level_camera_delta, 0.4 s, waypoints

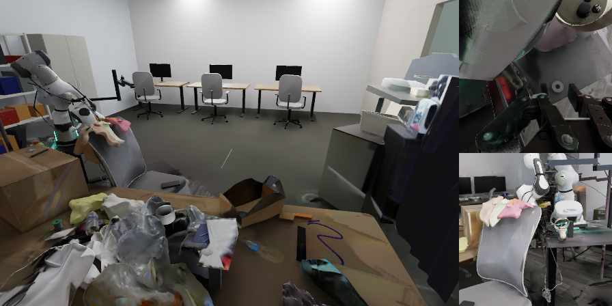R -1049 692 1799, -12 84 53, 98 0 21, 30. Camera 867, 0 41 91, 100 0 0

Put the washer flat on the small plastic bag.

R503522518502502499501
